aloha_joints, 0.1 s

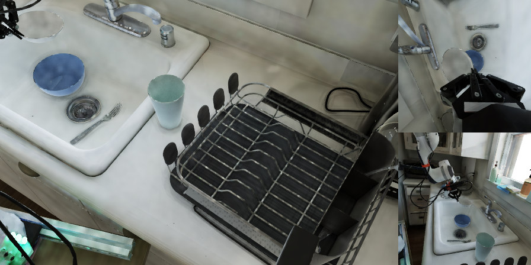R joints -5 3 26 -141 -46 152 0, 504 160 104, 35 -20 -92, -81 44 -40, 4. Camera -128 -498 756, 54 13 -83, 23 -97 0
[-0.091, 0.054, 0.454, -2.458, -0.798, 2.655, -0.004, 0.04]

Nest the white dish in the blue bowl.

[-0.044, 0.336, 0.353, -2.344, -1.224, 2.762, 0.231, 0.00]
